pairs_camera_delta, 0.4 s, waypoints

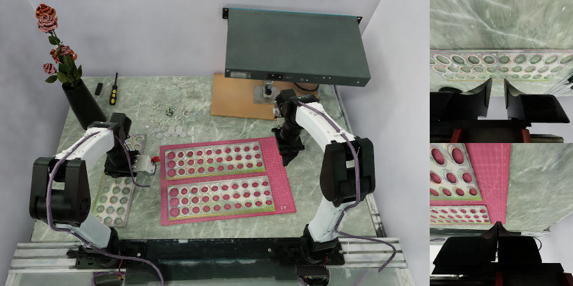R 236 60 976, -1 53 85, 99 -9 7, 0. L -332 99 994, -2 53 85, -7 85 -53, 28. Camera 949, 1 -52 -85

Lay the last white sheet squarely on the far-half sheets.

L: position x=+1 y=+12 z=+16 rotation rx=-0.1 ry=+0.1 rz=+0.0 grip=-1
